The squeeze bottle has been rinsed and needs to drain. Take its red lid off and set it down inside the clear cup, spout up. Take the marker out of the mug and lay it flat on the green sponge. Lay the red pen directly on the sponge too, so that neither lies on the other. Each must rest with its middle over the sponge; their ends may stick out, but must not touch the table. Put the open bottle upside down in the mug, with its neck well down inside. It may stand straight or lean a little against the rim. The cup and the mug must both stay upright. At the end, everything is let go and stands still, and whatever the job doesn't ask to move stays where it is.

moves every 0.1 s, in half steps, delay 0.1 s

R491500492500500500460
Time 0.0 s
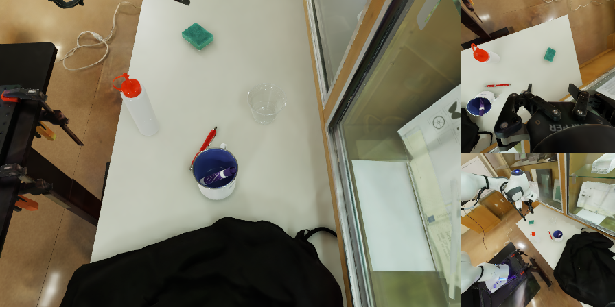C563 R481599393501595532540470587088e372489349

R482500484500498500460
R448502452490492498460
R417502423482484494460
R388502393472474491471
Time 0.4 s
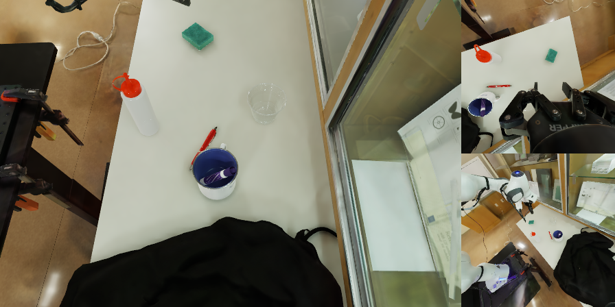C563 R478601390500595531538472588058e371488349

R366502379467470491481
R359508372465466492491
R356516372465464492500
R370538386468466492500
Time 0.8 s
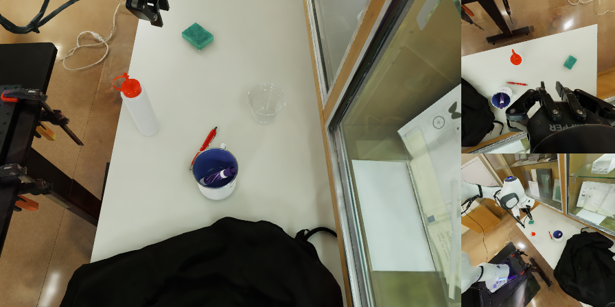C563 R460604372498599513522487597033e359483346

R387558401469468494500
R418558433481478495500
R443552458489486496500
R470528475493492495500
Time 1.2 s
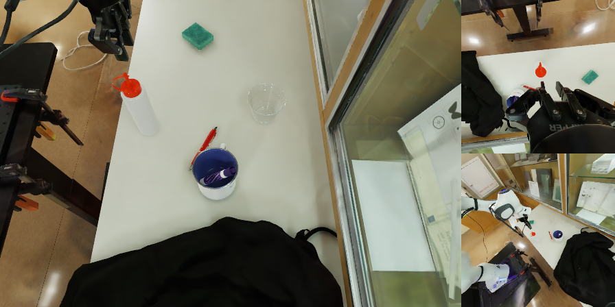C563 R445614362498600502511498599033e351480344

R488510482496494495500
R499496486496496495500
R503492487
R503490487
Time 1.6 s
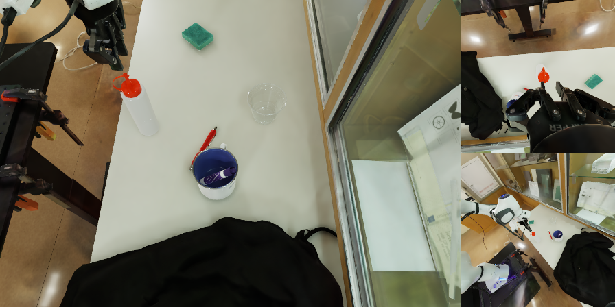C563 R444616361499600501509499600033e351480344

R501490489
R500492490
R498494491
R498496494
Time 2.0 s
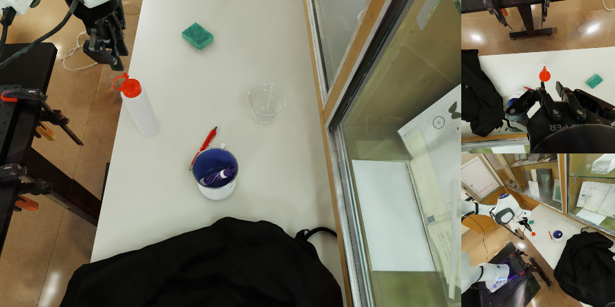C563 R444616360500600500508500600033e350480344

R497498497
hold
hold
hold
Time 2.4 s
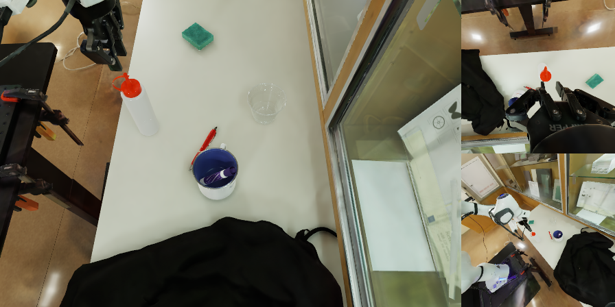C563 R444615359500600500508500600033e350480344

hold
R504512502500498500500
R510522502
R510542502501494502500
R511562501500492503500
R508570501500494503500
R506570501
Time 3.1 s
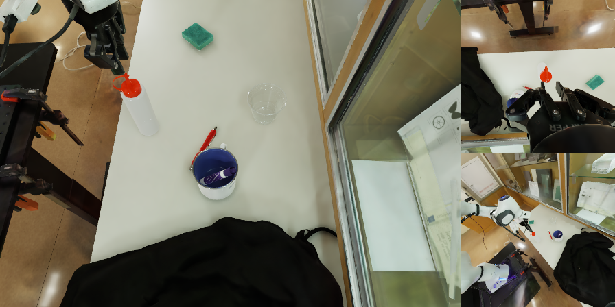C563 R444619359501600500506500600033e352481344

R503556500
R503540500
R504524499
R506514501
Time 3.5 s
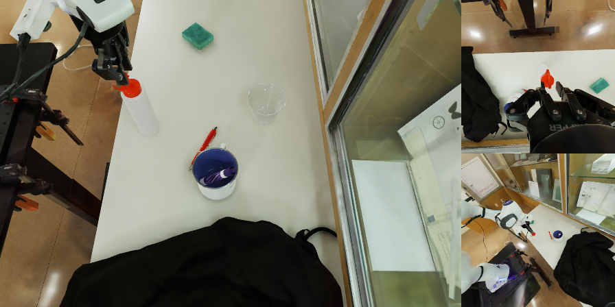C563 R444626359500600500505500600033e357482345

R506510501
R506510501
R506510501
R506510501
R506508501
R506504501
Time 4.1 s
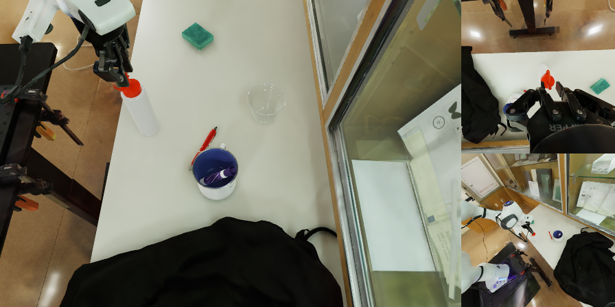C563 R444627359500600500505500600033e358482345

R507500499
R506498501
R504498499
hold
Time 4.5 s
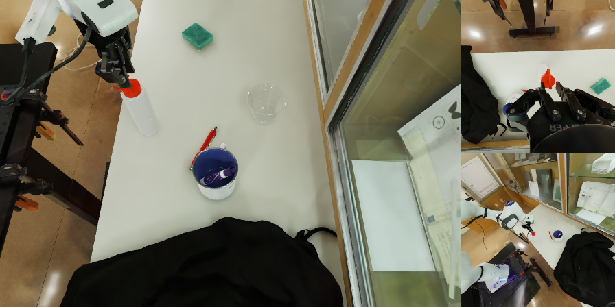C563 R445627359500600500505500600033e359483345

hold
hold
hold
R497500500500500500466
R497500500500500500466
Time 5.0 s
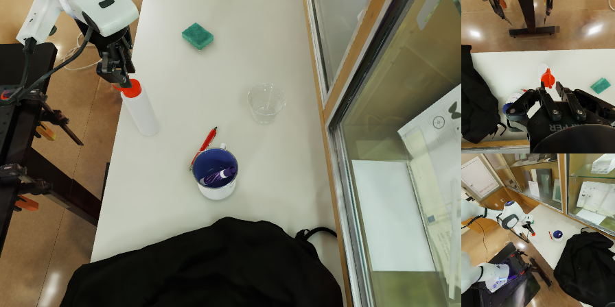C563 R445627359500600500505500600030e360483345

R497500500500500500470
R497500500500500500481
R497500500500500500491
R497500500500500500492
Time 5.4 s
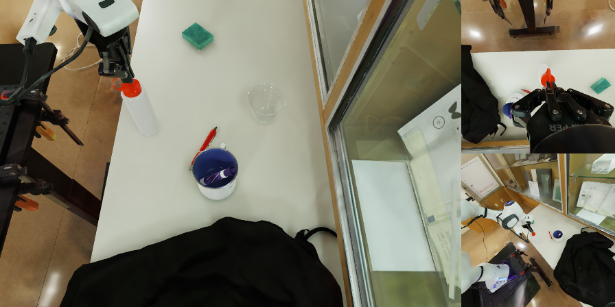C563 R445627359500600500505500600008e359483345

R497500500500500500492
R497500500500500500492
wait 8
R497488500
R497476500
R503436500
R508398501
R563396508
R617408514
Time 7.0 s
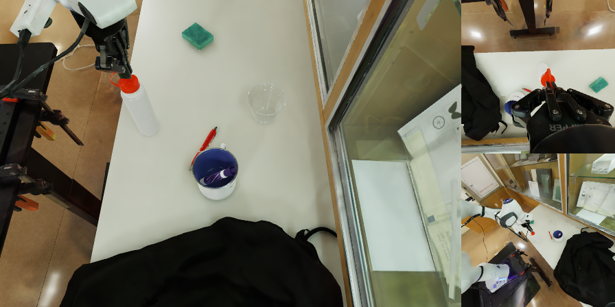C563 R446619359500600499505501600008e357482345

R662450519
R690492522
R705530522501500507492
R714554523501500507492
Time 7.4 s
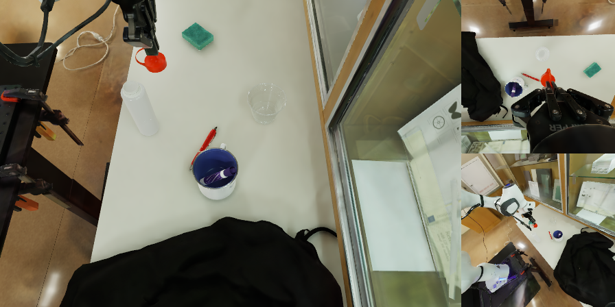C563 R465610361503600500505500600008e362484345

R718568525501500507492
R718572528499498506492
R710582528
R706590529
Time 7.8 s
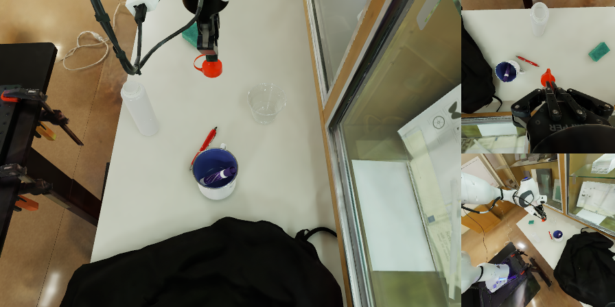C563 R492617363502600500505500600008e385498348

R679608528
R654622525
R607610521
R568590517
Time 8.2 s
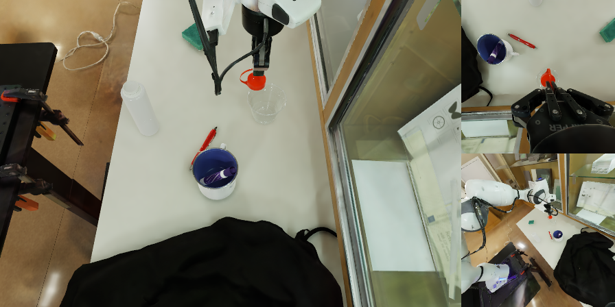C563 R514632365500600500505500600008e402520350

R540552514
R526520513
R518498513
R513492513
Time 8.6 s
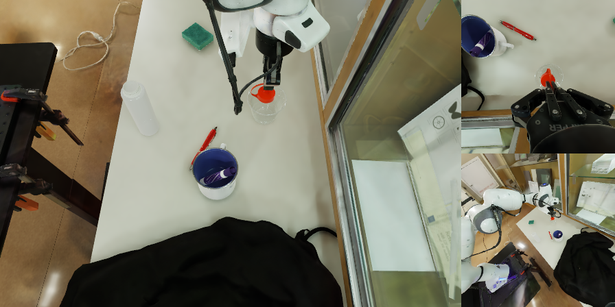C563 R519641366500600500505500600008e408532351

R510494512
R507498512
R507502512
R504504512
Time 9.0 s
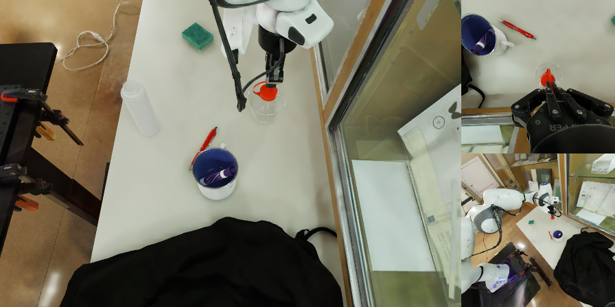C563 R520640366500600500504500600008e408532351

R503506507
R503504503
hold
hold
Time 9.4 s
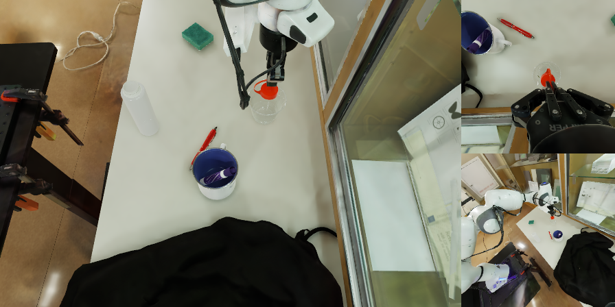C563 R521641368500600500504500600008e409534351

R499496498
R497496500
R497498500
R496498501
R496498501
R496498501
R496498501
R501512502
R505526503
R507564505
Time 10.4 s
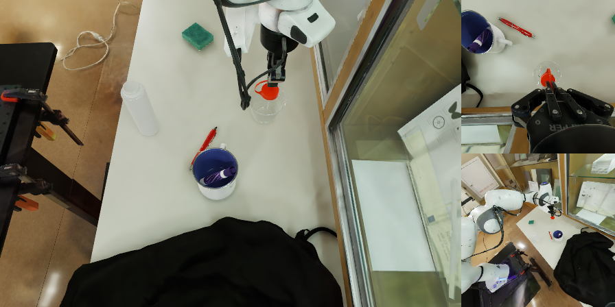C563 R521641367500600500504500600008e409535351

R509600505
R514618504
R519624505
R522602505502502493492
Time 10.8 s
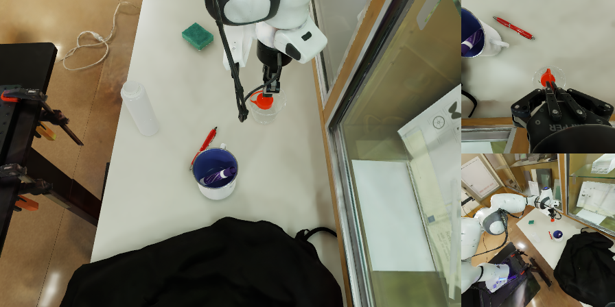C563 R519655367497600499504501600008e411542352

R522578505502502493492
R521548504502502493492
R519528505502502493492
R519512505502502493492
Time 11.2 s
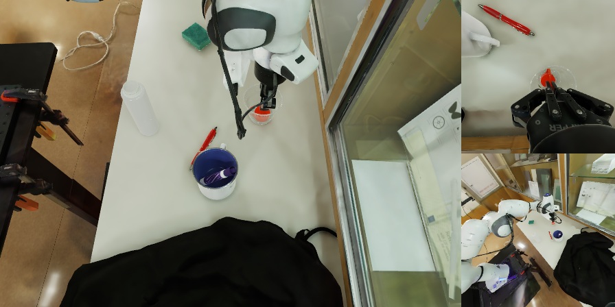C563 R518664367497600499503501600008e412549352

R519506505502502493492
R518506503502502493492
R517508505502502493492
R515508503503502495492
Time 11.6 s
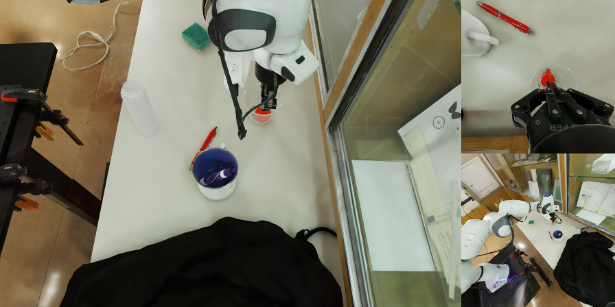C563 R519665367498600499503501600008e412550352

R513508503
R510506502
R507504502
R503502500
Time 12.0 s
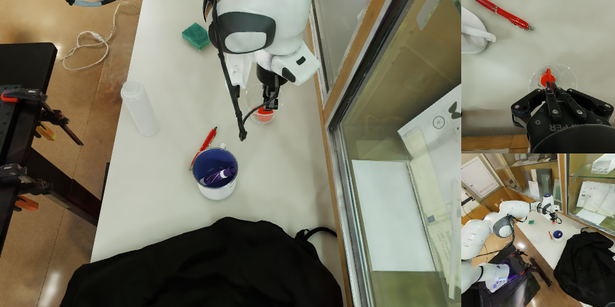C563 R521665368500600500504500600008e412551352

hold
hold
hold
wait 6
R497502500500500500514
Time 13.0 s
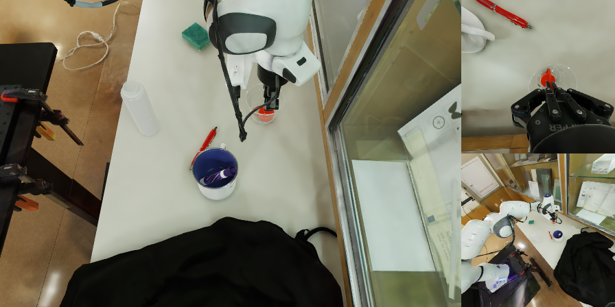C563 R521665368500600500505500600008e412551352

R497502500500500500514
R497502500500500500513
hold
R500494503
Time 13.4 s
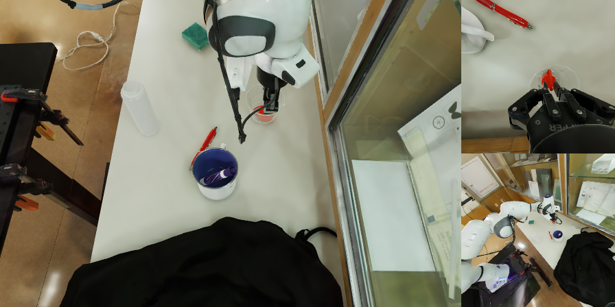C563 R521667367500600500505500600021e412552352

R500492503
R500492503
R500492503
R500492503
R498492501
R500492500
R499494498
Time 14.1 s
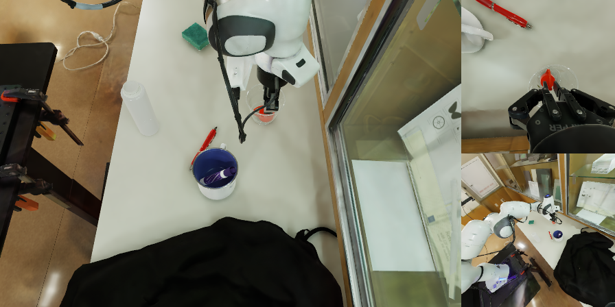C563 R521666368500600501505499600021e412552352

R496498498
R496488498
R494478499
R493442498
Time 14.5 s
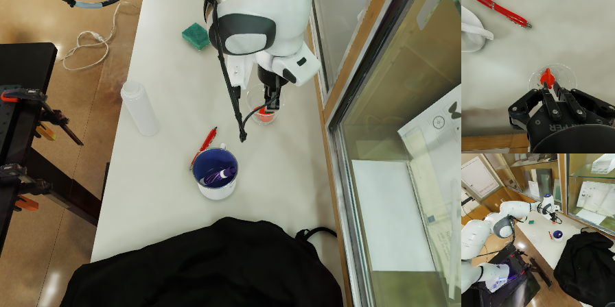C563 R522665368501600501505499600021e412551352

R492412499
R474382480497504500500
R454366462496506498500
R421388428492514491500
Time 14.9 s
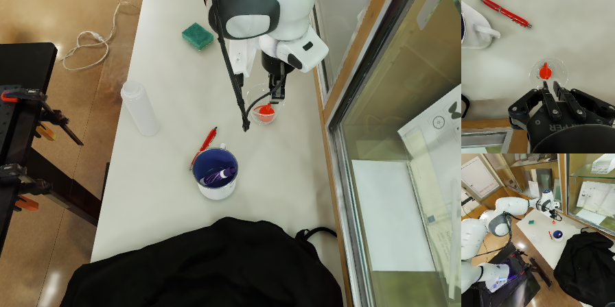C563 R523654368503600501505499600021e411543352

R420426426492514491500
R393452399490522485500
R373474381490526478500
R358480362487530472500
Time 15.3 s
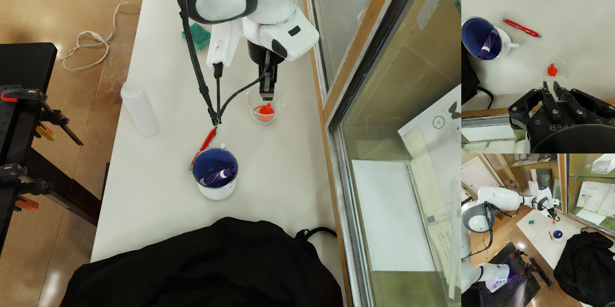C563 R515641355512599497514501599021e403521349

R348486353489530470500
R344488354491532469500
R364502366493528469500
R384518378495524471500
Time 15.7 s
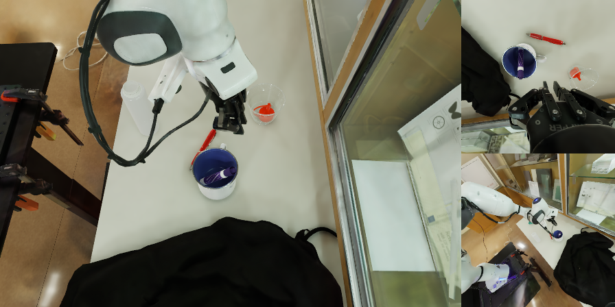C563 R500641335526596491528502596021e395508346

R421528418496516480500
R454534450498510488500
R484522480501504494500
R502510490
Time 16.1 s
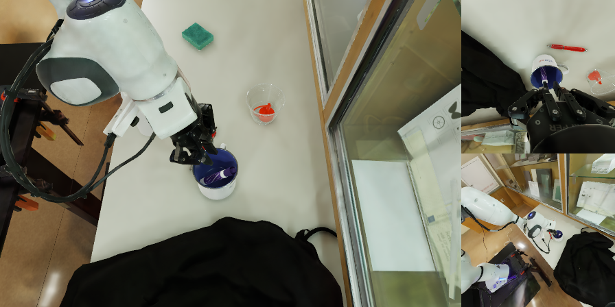C563 R487645322533593487536501593021e392504344

R512504496
R512504496
R512504496
R512504496
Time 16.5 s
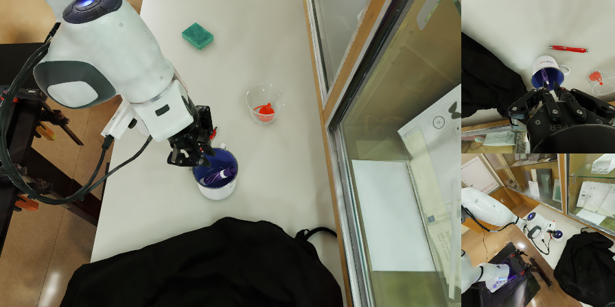C563 R486646322534593487537500593021e392504343

R511504494
R509506495
R509506498
R507504499
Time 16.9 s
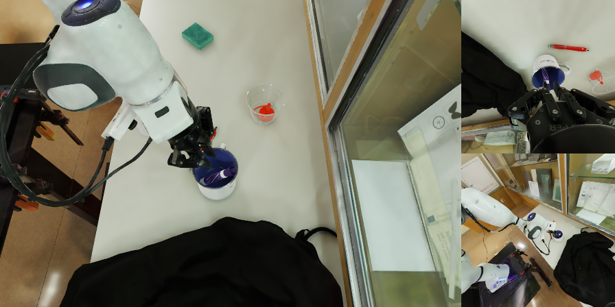C563 R487646321534593487537500593021e392505343

R507502502
R506500501
hold
hold
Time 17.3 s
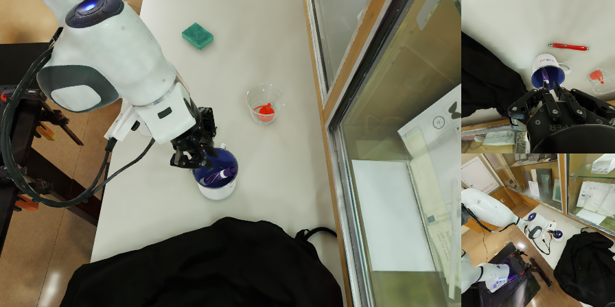C563 R488646321535593487537500593021e393505343

hold
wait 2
R505510496498494501509
R512522493498488501509
R521546488500476500507
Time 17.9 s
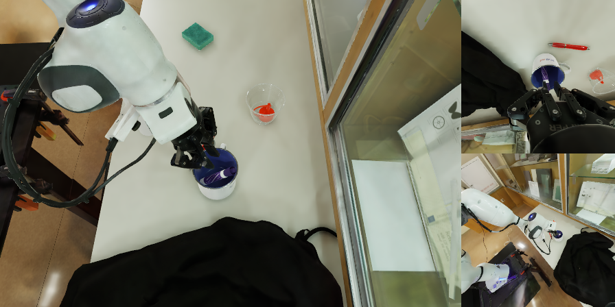C563 R488647321535593487536500593027e393506342

R529566482500468500500
R528572480499474498500
R527570483499482498500
R522552492499490498500
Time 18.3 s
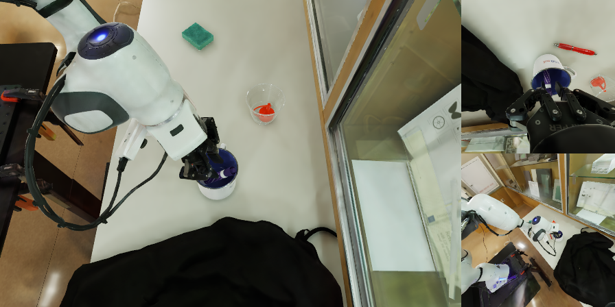C563 R490656318535593491525500597031e398512335

R519534505499492498500
R515516506499494498500
R511504504499494498500
R506498501
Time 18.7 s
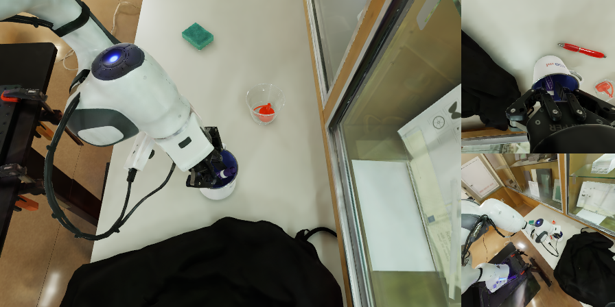C563 R492660319535593492524499597031e401516333

R504498499
hold
hold
hold
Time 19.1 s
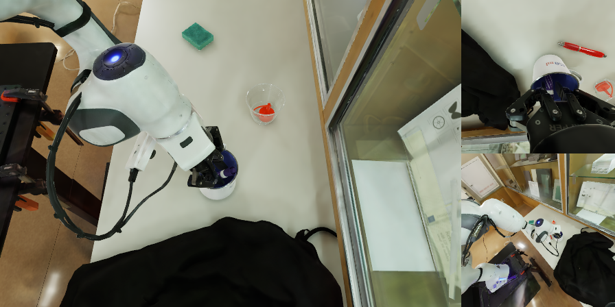C563 R492660319536593492523500597031e401517333

hold
hold
hold
hold
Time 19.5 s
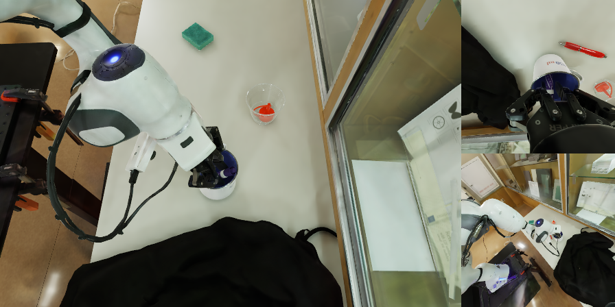C563 R493660319536593492521500598031e401517333

R498500501500502500469
R500500500500502500469
R500500500500502500472
R500500500500502500483
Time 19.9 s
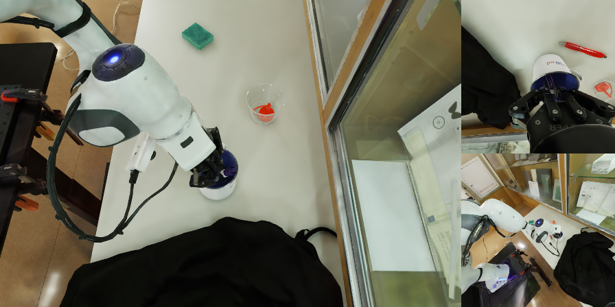C563 R493660319536593492521500598017e401517333

R500500500500502500483
R500500500500502500483
hold
hold
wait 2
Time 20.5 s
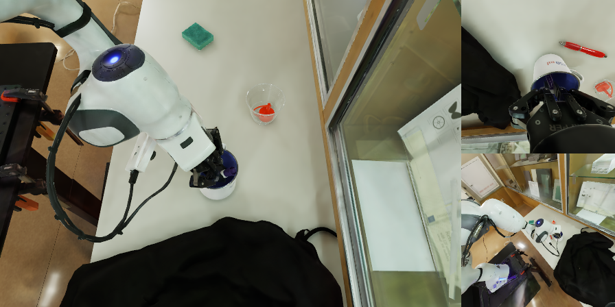C563 R493660319536593492522500598017e401517333

hold
hold
hold
hold
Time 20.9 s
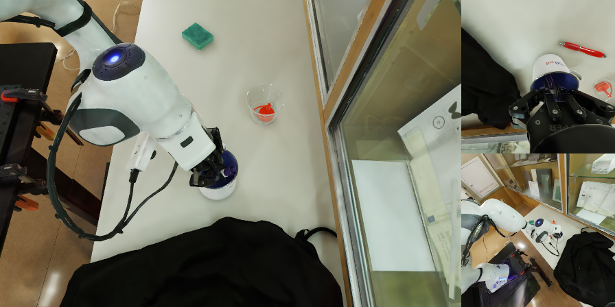C563 R493660319536593492522500598017e401517333

R500490497
R500478497
R503446497
R503414497
R502376496
R493352498
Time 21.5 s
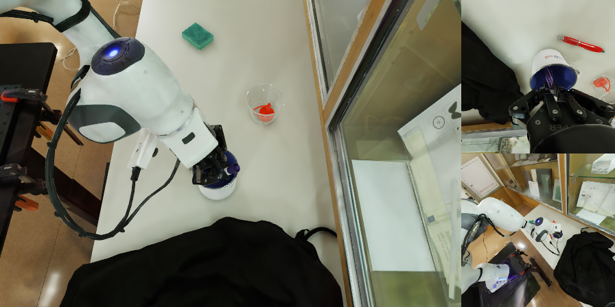C563 R496653318539592492522500598017e398513334

R476354534504506505490
R462366571509512505490
R447408625525534506490
R436446657538554505490
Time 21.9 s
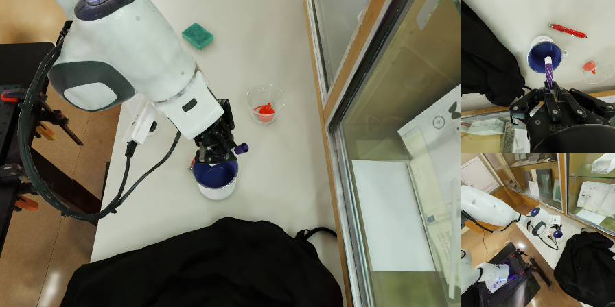C563 R498636323539592492526497596017e391504337

R433478669548572505490
R435494668551582505490
R440502661555586507490
R446502656555588507490
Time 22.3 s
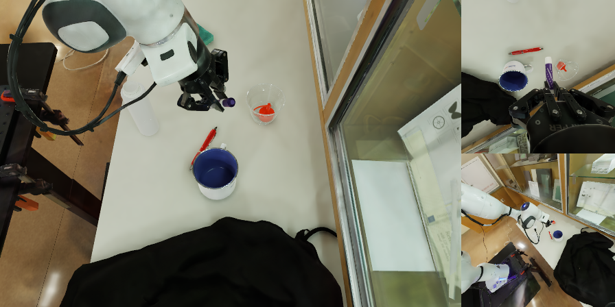C563 R492633353537593502562474574017e386499348

R451504653553588509490
R454504653554590510490
R456510656554590513490
R459516659555588514490
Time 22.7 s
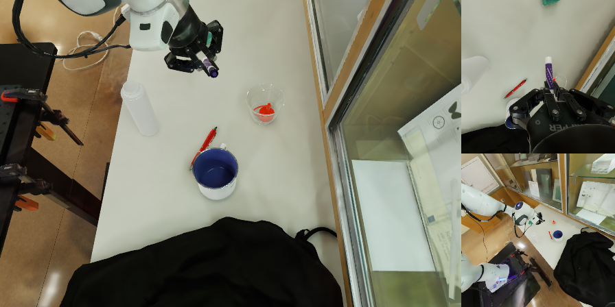C563 R486635375536593511585463536017e384499356

R465524657555588517490
R472530659553588519490
R482538659553588521490
R486544661554588523490
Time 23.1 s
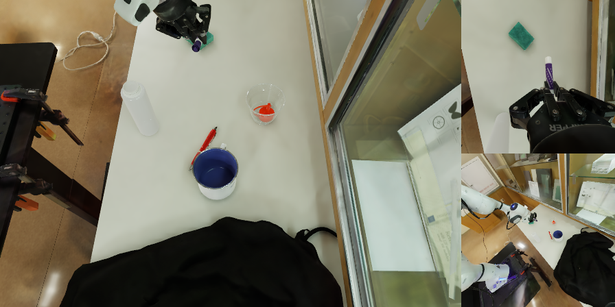C563 R479638400535591521593468485017e384501364

R487556659553586524490
R491568654551582525490
R497584631540564521490
R503598608531548516490
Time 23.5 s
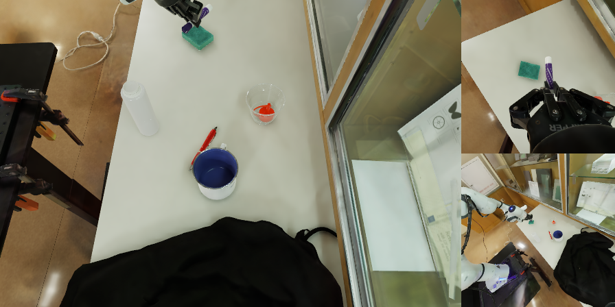C563 R474646423534589530581489442017e387509373

R511602568519530511490
R520602538512520506490
R524584514510512502490
R525564506508508501490
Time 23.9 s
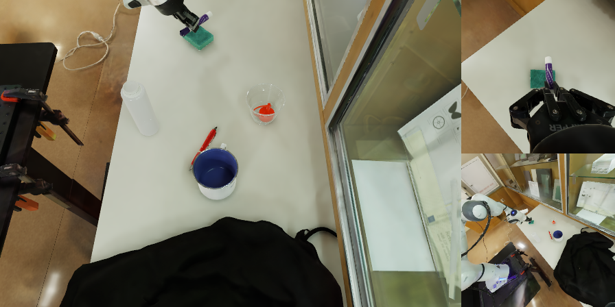C563 R471663434533589531571498430017e396523376

R524538504507504499490
R521518506506500498490
R519500511505498496490
R517490515505498496490
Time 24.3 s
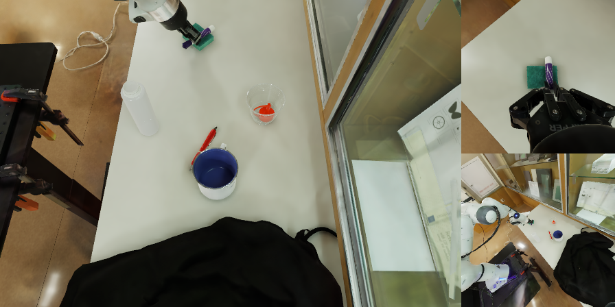C563 R472670432533589531569500428016e400530375

R516486513505498496490
R514486512505498496490
R513488510505498496490
R515488509505496496490
